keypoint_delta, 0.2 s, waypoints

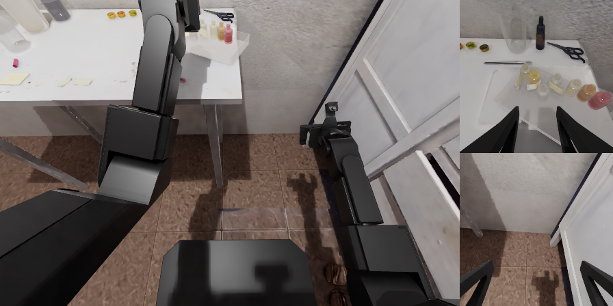R 300 500 399, 9 51 85, 99 -16 -1, 99. L -121 232 535, -3 49 87, 100 0 4, 43. Base. Camera 321, 0 86 51, 100 0 0

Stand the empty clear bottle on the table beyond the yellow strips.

R500500500 L499501499507497502498498502 B509496500
